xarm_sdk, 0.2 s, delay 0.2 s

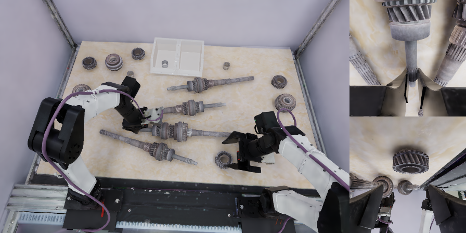R 173 -172 66, 3 42 -91, -100 0 -3, 86. L 277 183 26, -10 -37 -92, -99 7 8, 17. Camera -81 16 840, 46 2 -89, 4 -100 0
right.set_servo_cartesian([173.4, -171.8, 66.0, -178.1, 25.1, -89.0])
right.set_gripper_position(804)
left.set_servo_cartesian([277.4, 182.7, 25.8, 174.9, -22.3, -92.2])
left.set_gripper_position(160)

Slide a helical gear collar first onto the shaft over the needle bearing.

right.set_servo_cartesian([164.6, -179.2, 55.9, -179.9, 22.2, -90.1])
right.set_gripper_position(802)
left.set_gripper_position(0)
